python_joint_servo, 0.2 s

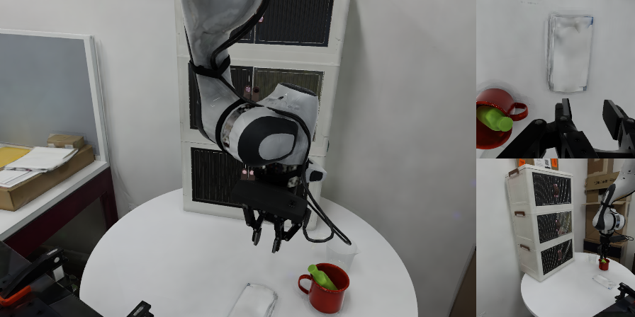R joints -22 38 3 -123 6 158 -31, 514 -161 188, -1 7 -100, -9 99 7, 38. Camera 0 -374 624, 80 45 -39, 51 -86 3
arm.servo_j([-0.384, 0.663, 0.053, -2.146, 0.113, 2.761, -0.536])
arm.gripper.move(0.038)

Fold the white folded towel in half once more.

arm.servo_j([-0.389, 0.654, 0.060, -2.159, 0.106, 2.769, -0.526])
